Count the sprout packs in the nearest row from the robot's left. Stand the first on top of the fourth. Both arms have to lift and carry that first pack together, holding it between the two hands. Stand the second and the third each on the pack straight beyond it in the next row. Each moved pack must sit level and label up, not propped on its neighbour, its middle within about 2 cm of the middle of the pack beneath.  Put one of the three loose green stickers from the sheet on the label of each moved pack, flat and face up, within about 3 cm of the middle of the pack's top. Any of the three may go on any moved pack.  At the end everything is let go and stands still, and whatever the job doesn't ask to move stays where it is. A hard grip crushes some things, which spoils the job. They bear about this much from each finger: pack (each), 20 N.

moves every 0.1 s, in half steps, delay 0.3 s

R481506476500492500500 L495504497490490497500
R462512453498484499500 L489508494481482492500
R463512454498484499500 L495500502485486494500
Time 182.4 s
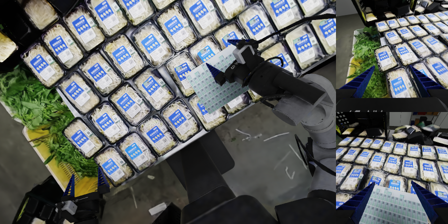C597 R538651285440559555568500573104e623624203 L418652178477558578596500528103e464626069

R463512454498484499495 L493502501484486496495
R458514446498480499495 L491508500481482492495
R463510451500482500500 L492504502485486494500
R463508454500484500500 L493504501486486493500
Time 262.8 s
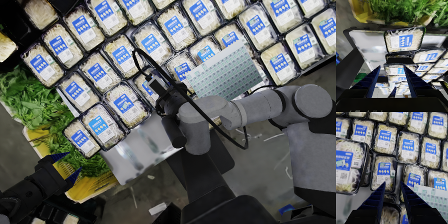C597 R494665256467586539571495571043e578605240 L409654187523596517443499582070e416587115

R559518522504512502500
R551516518503510499500
R550516517503508499500
R556518523504510502500
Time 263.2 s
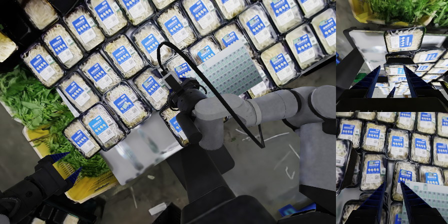C597 R506669261469584544576493565043e588605239 L409654187523596517443499582070e416587115

R551520518502510501500
R540518514502508501500e533508484
R535518516502506501500e531510485
R534518513
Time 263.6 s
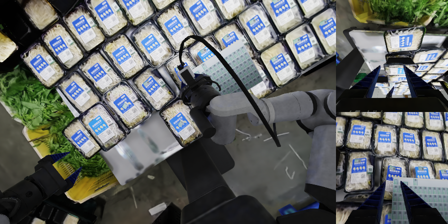C597 R517672266473583548580492559043e597605237 L409654187523596517443499582070e416587115

R524512510502504501500
R518512509
R513514505
R512512507
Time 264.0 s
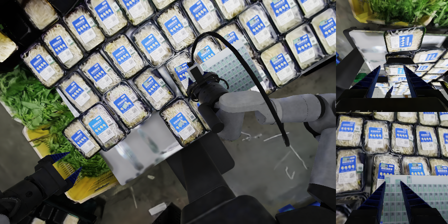C597 R523676269474582550582492556043e603606234 L409654187523596517443499582070e416587115

R511512506
R509510505
R511510506
R511510506
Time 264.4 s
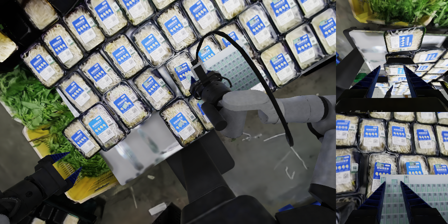C597 R525678269474582550582492556043e605606233 L409654187523596517443499582070e416587115

R507508504
R504504502
hold
hold
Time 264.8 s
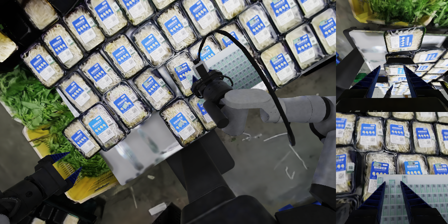C597 R527680271474582551582492556043e606606233 L409654187523596517443499582070e416587115

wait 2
R501504498500504500491
R501508498500508500491
R502510496498504499495
R501508498
R500506500
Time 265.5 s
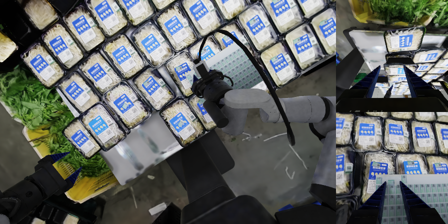C597 R527680271475582551583492554038e606606233 L409654187523596517443499582070e416587115

R498506499
R499506497
R499506497
R498506499
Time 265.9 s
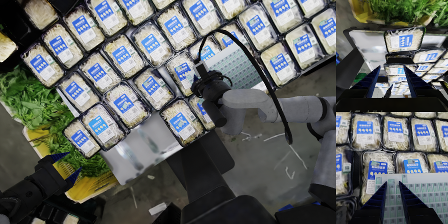C597 R527682271476583551584492554035e605607233 L409654187523596517443499582070e416587115

R498504499
R498504499
R498506499
R499506497
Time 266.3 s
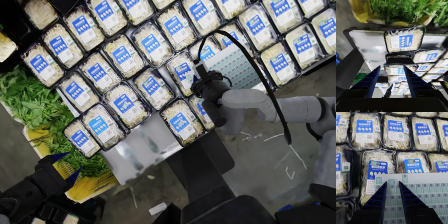C597 R527683271476583551584492554035e605608232 L409654187523596517443499582070e416587115

R499506497
R498506499
R498506499
R500500500
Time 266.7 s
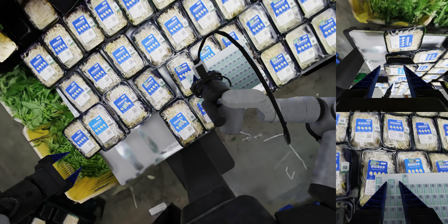C597 R527684271476583551584492554035e605608232 L409654187523596517443499582070e416587115

R500500500
hold
hold
hold
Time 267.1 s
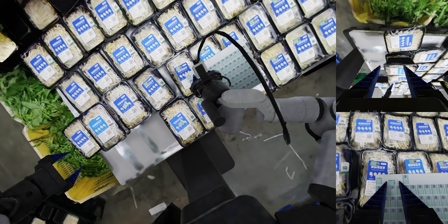C597 R527684271475582551584492554035e605608232 L409654187523596517443499582070e416587115

R500502500
R500502500500500500482
R500502500500500500482
R499502497500500500490
R499502497500500500493
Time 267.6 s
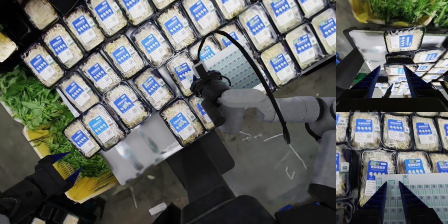C597 R527684271476582551584492554028e605608232 L409654187523596517443499582070e416587115

R499502497500500500493
R500502496500500500493
R500486496
R501468498
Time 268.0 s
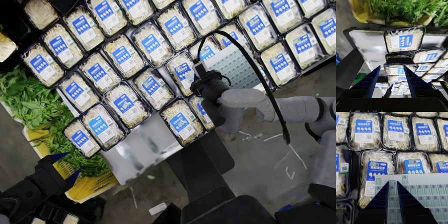C597 R527684271476582551584492554024e605608232 L409654187523596517443499582070e416587115

R499470506
R495482509
R498494504
R498494504
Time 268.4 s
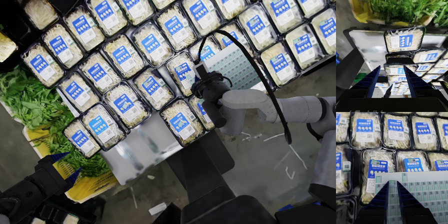C597 R528681270476583550584492554024e605607233 L409654187523596517443499582070e416587115

R497494505
R497494505
R498496504
hold
hold
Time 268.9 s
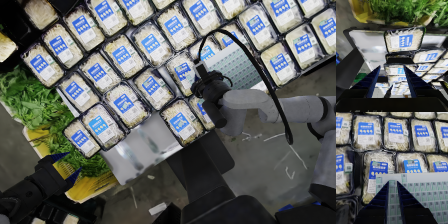C597 R527680271476582551584492554024e605606233 L409654187523596517443499582070e416587115

hold
R477488488499492502490
R453474473501484503490
R444472468501482503504
R445474467501482503500
R445472467501480503490
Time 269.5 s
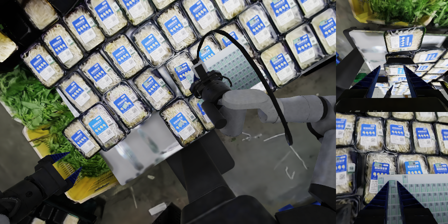C597 R523677269472582550581492558024e604606234 L409654187523596517443499582070e416587115

R449474468499482502490
R448476470499482502504
R441474466501480503500
R447476467501482503490e469512504
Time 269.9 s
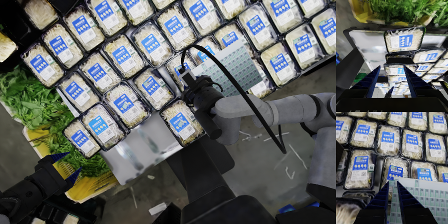C597 R512671263465581547573493568024e598607236 L409654187523596517443499582070e416587115

R447480467501482503490e470512502
R444480466498480504504
R447480467499482502500
R446484469501482503490
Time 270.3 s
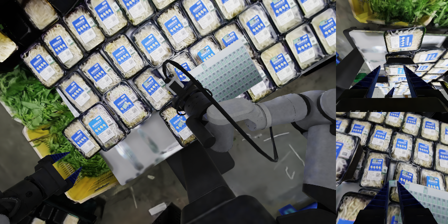C597 R501667256457580542564494577024e592607237 L409654187523596517443499582070e416587115

R440488464501478503490
R445490467499480502504
R444492468498482504500
R441494466498480504490
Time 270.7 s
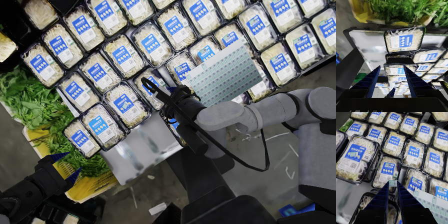C597 R489663249450579535552494585024e585608238 L409654187523596517443499582070e416587115

R445496467499480502490
R444498468499478502504e463512494
R439500465498476504500e462514491
R444500468498480504490
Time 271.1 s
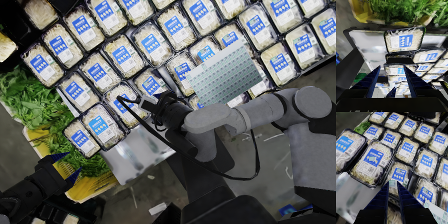C597 R479661244445578528541496591024e578608238 L409654187523596517443499582070e416587115

R444500468499480502490
R440502464498478504504
R444502468498480504500
R446504469499480502490
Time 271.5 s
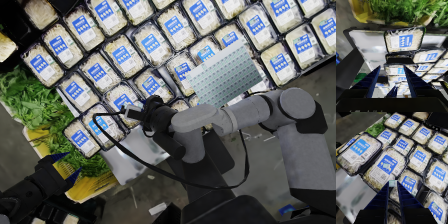C597 R466661236439578517524497597024e569610237 L409654187523596517443499582070e416587115

R439502465499476502490
R445500467498478504504
R445500471498480504500
R441502466499478502490
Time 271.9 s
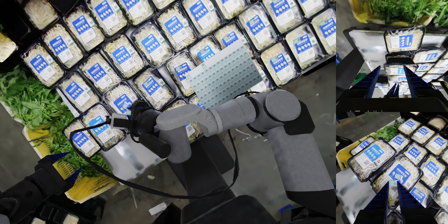C597 R454661229435576506507498600024e560609235 L409654187523596517443499582070e416587115

R444502468499480502490
R451504474497484501504
R456506477497488501500
R461502479499490502490e464502479
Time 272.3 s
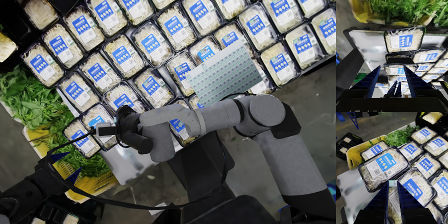C597 R443661223434575496493499600024e552608233 L409654187523596517443499582070e416587115

R475504487500494500490
R481504490498498499504
R481506490
R481504488499500502490
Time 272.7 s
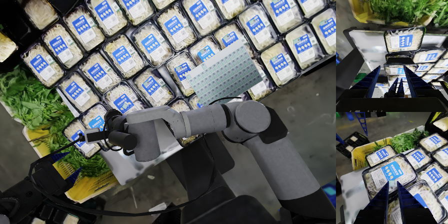C597 R435661218434574490484499599024e544608229 L409654187523596517443499582070e416587115

R487504491
R489506492500500500504
R489504494e489486499
R491506495500498500490e490486502
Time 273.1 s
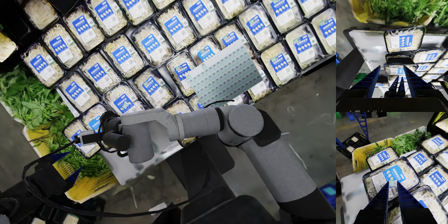C597 R431662216434574489484500599024e541607227 L409654187523596517443499582070e416587115

R494510499
R495512497500500500504
R497506494500500500521
R499504497500500500520
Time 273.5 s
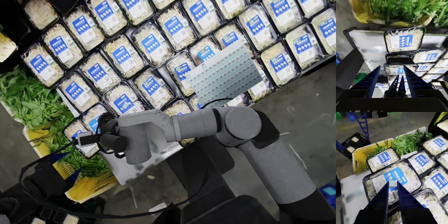C597 R429663215434574489483500599024e539606227 L409654187523596517443499582070e416587115

R501502498500500500513
hold
hold
hold
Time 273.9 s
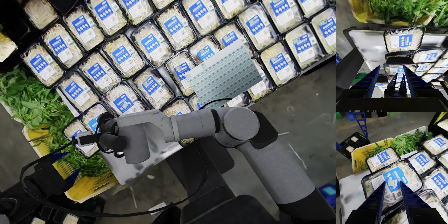C597 R429664215434574489483499599043e539606227 L409654187523596517443499582070e416587115

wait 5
R524468506500500500510
R548434512500500500510
R566422512500498500522
R578426507500498500517
R548458503502498501509
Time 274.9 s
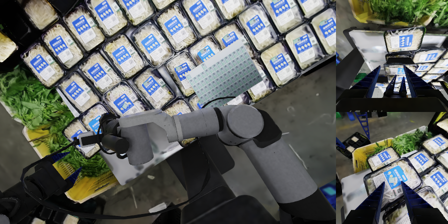C597 R433660216434574489484500599050e542605229 L409654187523596517443499582070e416587115

R513486498
hold
hold
hold
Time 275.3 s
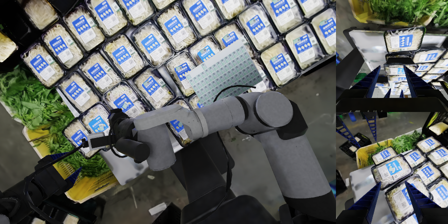C597 R444649218434574489483499599069e551601236 L409654187523596517443499582070e416587115

hold
hold
hold
hold
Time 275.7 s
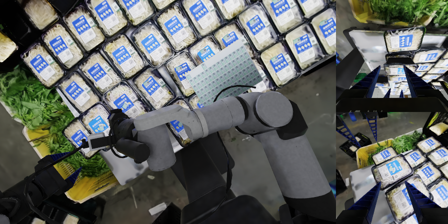C597 R444649217434574489483499598069e551601236 L409654187523596517443499582070e416587115

hold
hold
hold
hold
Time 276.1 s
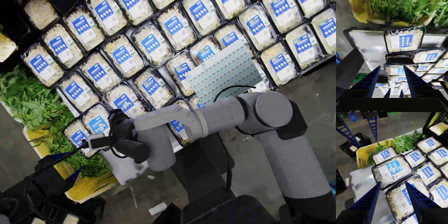C597 R444649217434574489483499598069e551601236 L409654187523596517443499582070e416587115

hold
hold
